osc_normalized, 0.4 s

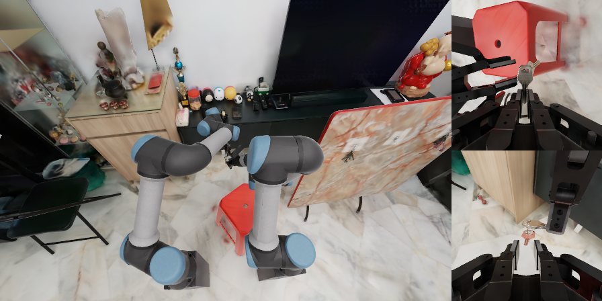R 550 -38 238, 50 51 -70, 71 -70 0, 20. L 604 -37 259, -41 -28 -87, 77 41 -49, 7. Camera -91 23 1173, 62 -4 -79, -9 -100 -3

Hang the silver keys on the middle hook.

[0.005, 0.007, 0.001, 0.000, 0.000, 0.000, 0.53, 0.001, -0.002, 0.001, 0.004, 0.000, 0.004, 1.00]
